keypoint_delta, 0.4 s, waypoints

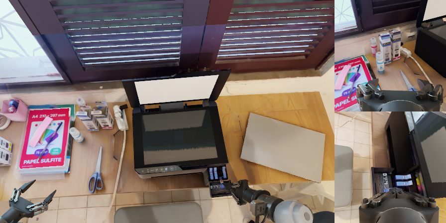R 223 1050 164, -47 77 42, 3 -47 88, 0. L -439 956 140, 33 57 75, 91 0 -41, 89. Camera 1203, 0 91 41, 100 0 0

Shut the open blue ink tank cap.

R502497500500502494499503495 L500500500504500497496500502
